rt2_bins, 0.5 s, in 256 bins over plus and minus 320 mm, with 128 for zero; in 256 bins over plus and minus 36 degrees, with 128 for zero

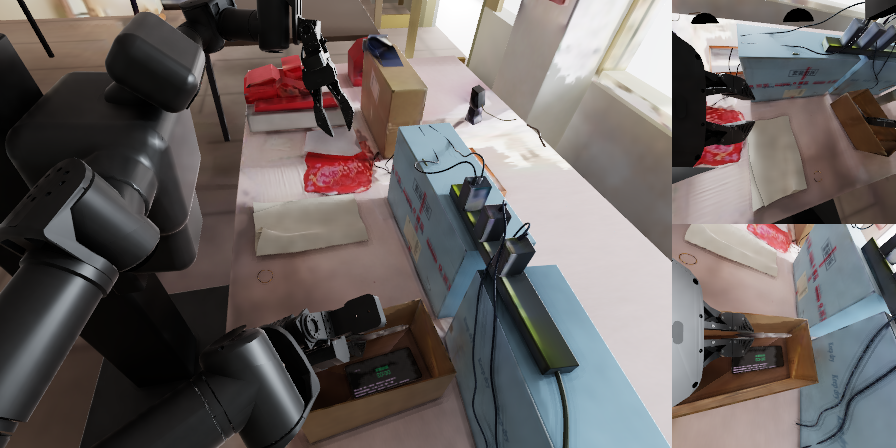R 338 -289 122, 48 32 -81, 12 -94 -31, 10. L 399 230 280, 30 -34 -89, -92 14 -37, 43. Camera 242 -593 788, 12 68 -72, 98 -17 0

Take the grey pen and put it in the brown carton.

0 129 128 118 128 128 128 254 128 128 128 128 128 128 152
